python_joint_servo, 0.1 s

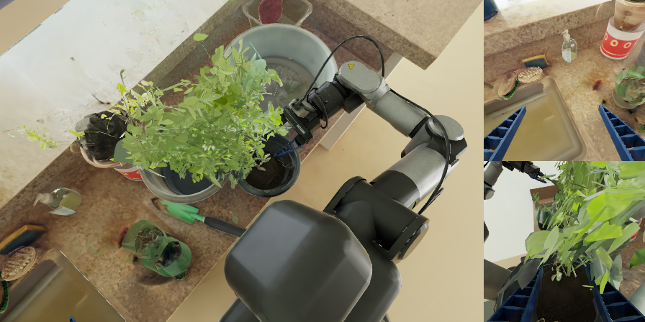R joints 17 -70 -14 -94 34 -81 -3, 267 -276 183, 21 94 -28, 97 -24 -10, 58. L joints 16 52 54 -123 -87 -77 -65, 344 407 252, 75 -31 -58, -40 -91 -3, 101. Camera 132 4 1018, 19 -22 -96, -75 -66 0
right.servo_j([0.299, -1.214, -0.245, -1.641, 0.592, -1.418, -0.055])
right.gripper.move(0.058)
left.servo_j([0.280, 0.902, 0.934, -2.140, -1.515, -1.343, -1.142])
left.gripper.move(0.101)

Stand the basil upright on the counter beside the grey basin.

right.servo_j([0.257, -1.304, -0.134, -1.660, 0.547, -1.360, -0.086])
right.gripper.move(0.050)
